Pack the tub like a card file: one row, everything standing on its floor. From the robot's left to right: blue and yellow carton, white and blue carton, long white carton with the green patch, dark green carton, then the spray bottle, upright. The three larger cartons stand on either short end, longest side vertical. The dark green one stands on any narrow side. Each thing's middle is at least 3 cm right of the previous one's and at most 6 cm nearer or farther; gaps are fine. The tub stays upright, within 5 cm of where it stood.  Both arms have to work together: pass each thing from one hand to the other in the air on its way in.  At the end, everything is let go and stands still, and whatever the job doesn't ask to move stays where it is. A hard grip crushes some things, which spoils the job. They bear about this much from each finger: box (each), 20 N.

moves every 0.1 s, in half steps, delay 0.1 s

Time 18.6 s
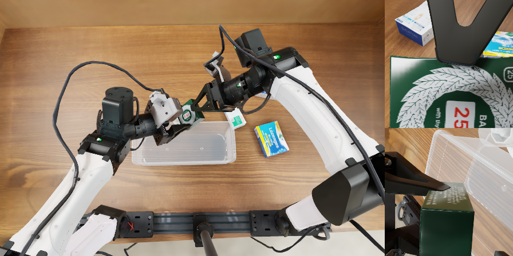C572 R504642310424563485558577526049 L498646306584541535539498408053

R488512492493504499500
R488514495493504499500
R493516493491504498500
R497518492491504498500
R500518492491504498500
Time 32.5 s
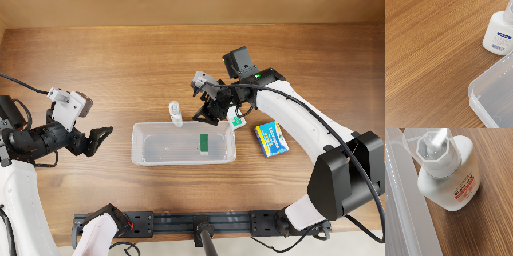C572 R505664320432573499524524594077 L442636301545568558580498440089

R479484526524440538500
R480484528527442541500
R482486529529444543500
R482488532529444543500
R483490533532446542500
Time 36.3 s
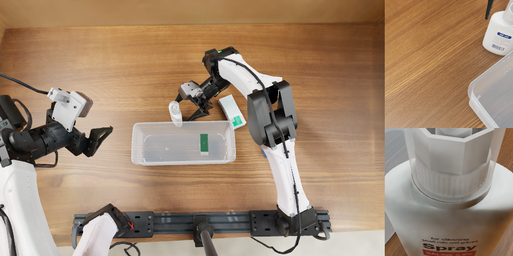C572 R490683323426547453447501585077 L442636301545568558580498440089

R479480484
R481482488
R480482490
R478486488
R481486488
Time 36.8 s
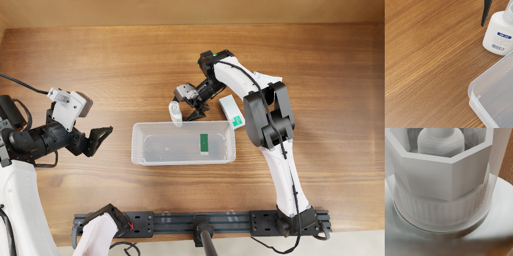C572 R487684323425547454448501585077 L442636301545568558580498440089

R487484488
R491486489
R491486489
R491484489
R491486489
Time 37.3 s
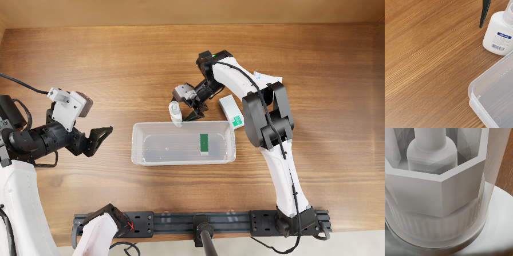C572 R487685323425547453448501585077 L442636301545568558580498440089

R492484490
R494482495
R497482500
R499486501
R499494501
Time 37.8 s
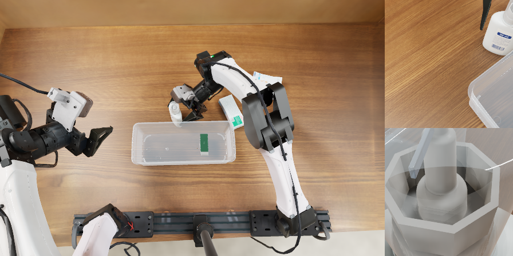C572 R486683321425547453447501585077 L442636301545568558580498440089

hold
hold
hold
R500502500500502500479 L511496502501506499465
R500502500500502500479 L521494503501512496465
R501502499499502499490 L537492504504520493483
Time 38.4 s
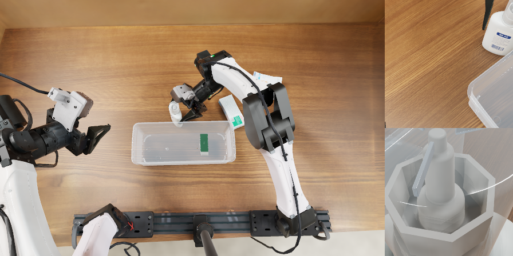C572 R486683321425547454448501585061 L443636301546568557579499439055

R501500499500500500495 L547488508505526491500
R501500499500500500495 L560486508505534488500
R500500500500500500495 L567482510505538488500
R503484506500504500505 L570474515508540488500
R505468513500510500500 L572466516512542490500
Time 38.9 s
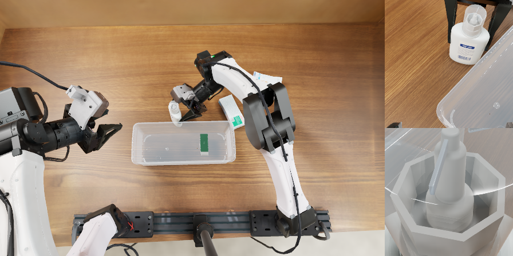C572 R486683321425547454448502586061 L454636302560565546565495424055

R505438518500516500500 L566468514511540488500
R504414522500520500500 L561470513511536488500
R504412520500520500500 L550472513509530490500
R509414514499520499500 L547472511509528490500
R516418506496522496500 L546474512508528491500
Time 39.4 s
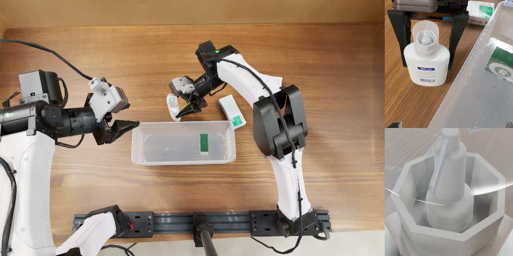C572 R485668323421548462456499590061 L466634303572560533546494411055

R520418505494524495500 L549474512508530491500
R525414499496524496500 L549474512509530490500
R528416493496524496500 L549474512509528490500
R529420489496522496500 L549474512508528488500
R522448496494518495500 L534476510507520490500
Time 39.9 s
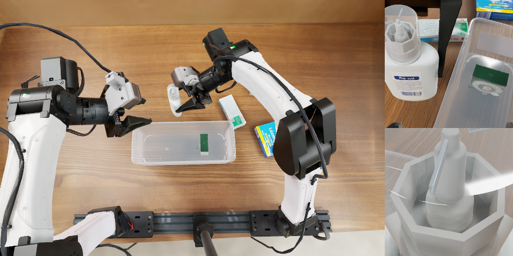C572 R488650320417548472467499594061 L475632305580557521528495404055

R529466483496524496500 L536478511507522490500
R538482470496530496500 L540476509508524491500
R542484463490532493500 L542478511508524491500
R537496474491530495500 L534480510505520491500
R531520487491526495500 L527480509505516491500
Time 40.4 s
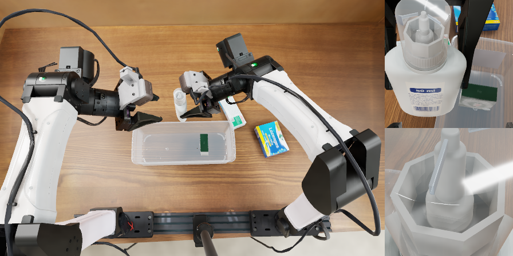C572 R493642312413546485480495598061 L482631305583554511515496401055

R527542492488524492500 L523482510505514491500
R524542497488520492500 L520482508505512494500
R521530500493518493500 L517484508504510493500
R516516506496514496500 L513484506504506493500
R515514508497512497500 L512486508503506494500
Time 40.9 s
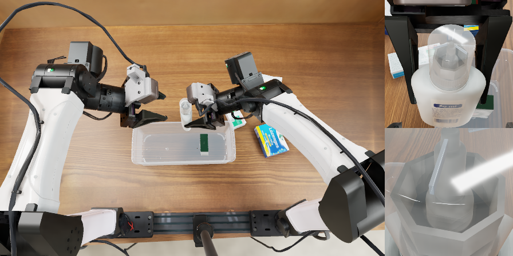C572 R496648308412547491489500599061 L485630306585553506509497400055

R512516508497510497500 L512486508503506494500
R514520505498510496500 L510488509503506497500
R514518505500510497500 L510488509503506497500
R513514506500508497500 L510488509503506497500
R510510509500508497500 L509490508501504496500
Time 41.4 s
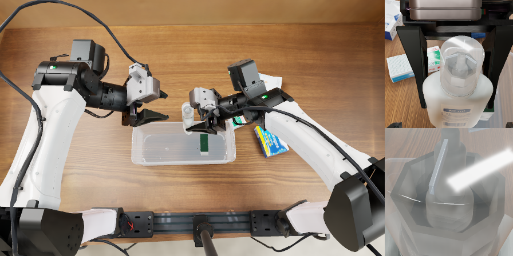C572 R497650306412547493492501600061 L486630306585552505507498400055

R508508512500506497500 L506490508
R508506515500506497500 L505490507
R508506515 L505490507
R508506515 L506490505
R508506515 L504492504
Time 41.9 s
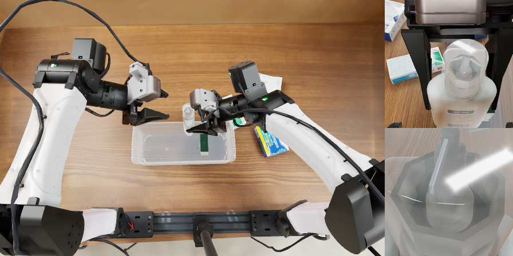C572 R497651306412547493493502600061 L486629307585552504506498400055

R505504513 L504492501
R502504510 L501494501
R500502506 L501498501
R500502506
R499502504
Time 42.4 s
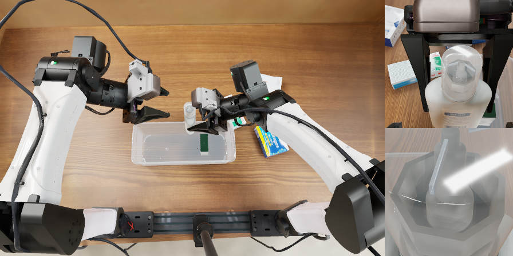C572 R498651307413548495495501600061 L486628307586551504506498400055

hold
hold
hold
L510510492
L518518484500500503500
L536528478
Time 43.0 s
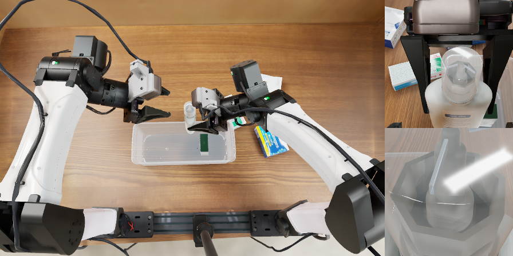C572 R498651307412548495495501600061 L488629308586550504504501400055

L543530474494496503500
L533526476493494505500
L523528480487492505500
R499496501 L518530489487492505500
R499496501 L517532491489492506500
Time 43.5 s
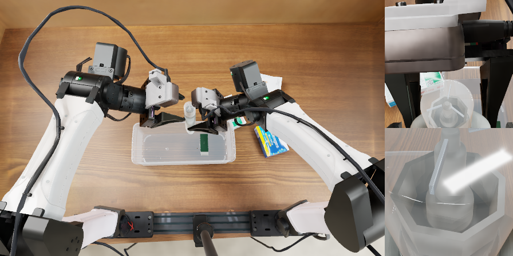C572 R498652307413548495495502600061 L497633306587550504503503400055

L511528491490492505500
L507524490492494506500
L505516494493494505500
L507512495496496504500
L507512498497496503500
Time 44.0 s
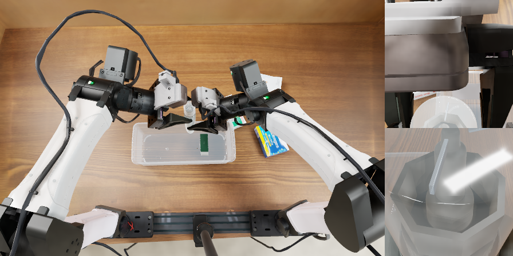C572 R498651308412548495495501600061 L500635306587550503503501400055

L508512500497496503500
L504514498494494503500
L498516496493494505500
L496518496493494505500
L493518496496496504500
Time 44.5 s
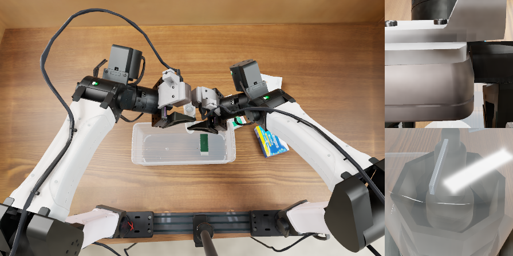C572 R498651308412548495495501600061 L502634306587549503503501400055

L494518495496496504500
L494518495496496504500
L494512497496496504500
L496506499
hold
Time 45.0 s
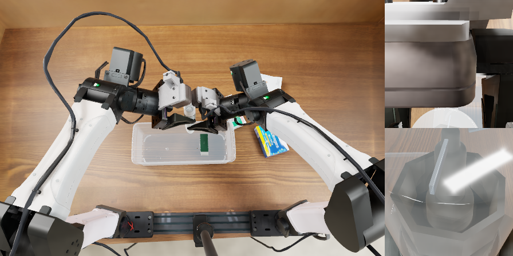C572 R498651308412548495495501600061 L502636306586551503505499400055

hold
L499496499
L499496499
hold
hold
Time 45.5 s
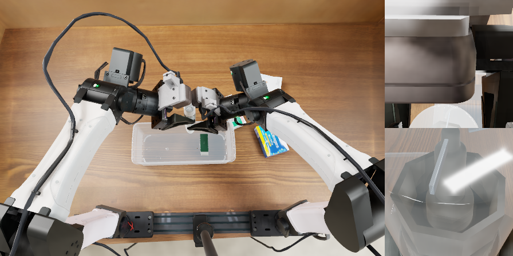C572 R498651308412548495495501600061 L501636306586551504505499400055

hold
hold
L500500500501500499470
L500500500501500499470
L501500499501500499485
L503500494499502499495
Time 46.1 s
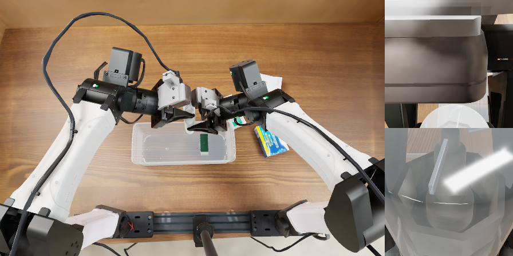C572 R498651307412548494495502600061 L501636307586551505506500400029

L503500494
L503500494
L501498496499502499506
L501498496
L501498496
L501498496
L503498497
L503498497
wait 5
R501500501500500500524
R501500501500500500524
R501502501501500499513
R498502496 L498500509
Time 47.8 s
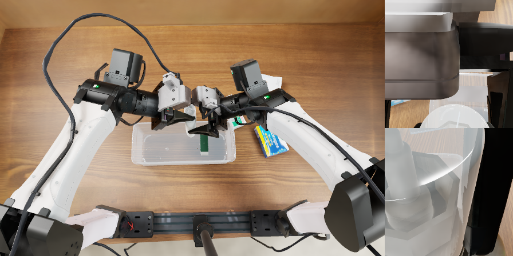C572 R498651308412548495495501600084 L502636305586550502504498400029

R510482501503498503500 L498500509
R523464505504498504500 L498500509
R548454506507496504500 L504502504
R563444506510494507500 L513504498
R561442501515492508500 L517506494
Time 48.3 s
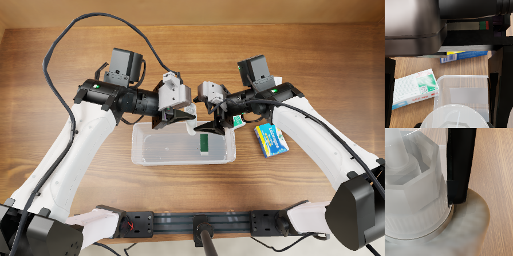C572 R506648310414551496500507600084 L503636305587549503503500400029

R556460507516492504512 L525508490
R557480517514492499512 L532508489497496506500
R561496528511494494506 L536510487495494506500
R547510526508494494500 L527510492495494506500
R547520529508494488500 L529512492495492506500
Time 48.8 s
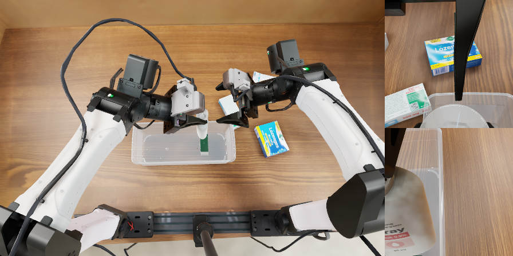C572 R520645316416555499502505600095 L511636302587549501501501400029

R552520531508496485500 L536514490496492507500
R563522541508498483500 L543514485495492506500
R548520527506498487500 L528512493495490506500
R548522527505498486500 L523516499493490507500
R554522530502498483500 L524520500495490509500
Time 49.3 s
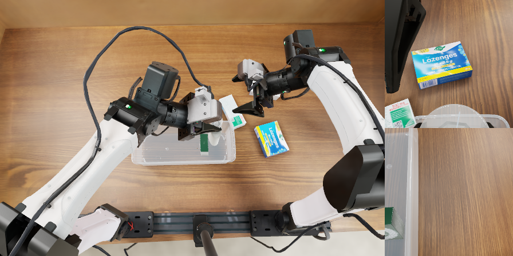C572 R531648324422563502506504600095 L519638298587549500500499400029

R564526539502500480500 L530524500495492509500
R548524527502498486500 L521526503493490507500
R548524525501498484500 L515520508496490507500
R552524529499500483500 L510514507496490507500
R564528539499502480500 L512508505500492506500
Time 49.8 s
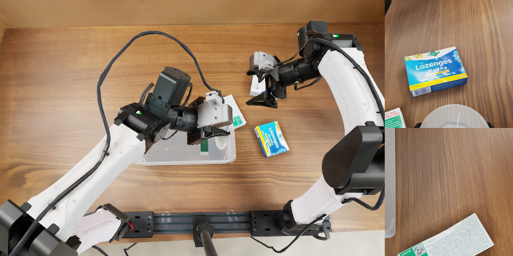C572 R543651333430572505510503599095 L524639295587550499500499400029

R549526526498500485500 L509506508500492506500
R549526523498498485500 L503506511500492506500
R552524526498498482500 L499508513500492503500
R564528537499502480500 L498506514502492504500
R548526525498500485500 L498506514502492504500
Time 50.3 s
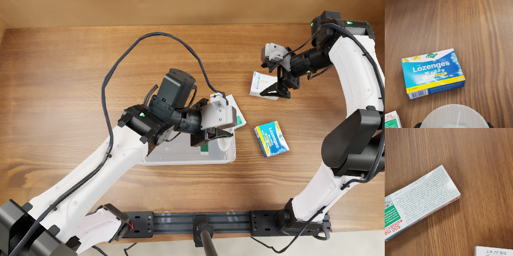C572 R556655342440580508516501599095 L525638295587550499500499400029

R549526523495500485500 L496506513500492506500
R551526525496500483500 L498506511500494503500
R555528531496500483500 L499504507
R545526519494500486500 L500502506
R538524515495498487500 L500502503
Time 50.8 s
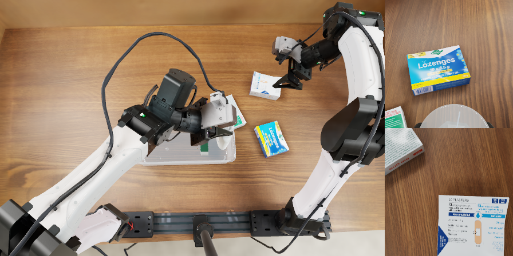C572 R567659349450586510520501598095 L525639296586552502503499400029

R530520511497498489500
R526518510497498492500
R522518506495498493500
R516518504494496495500
R511516499494496497500
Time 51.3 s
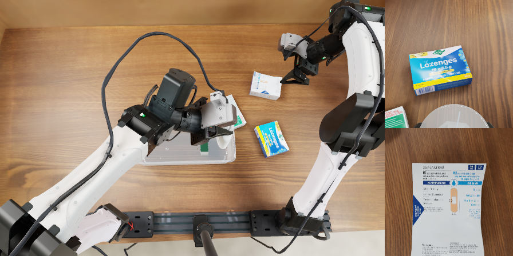C572 R574661353456589511523499597095 L525639296586551503504499400029

R511514499496496496500
R511512497496496496500
R511512497496496496500
R510512495494496497500
R505514494493496499500
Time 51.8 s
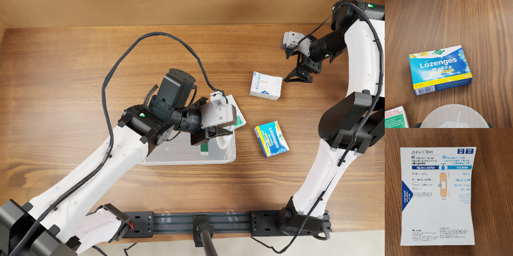C572 R577661354460591511524499597095 L525639296586551503504499400029

R500514492494496500500
R495512490496494502500
R494510492496494502500
R492510490496494502500
R494510492496494502500
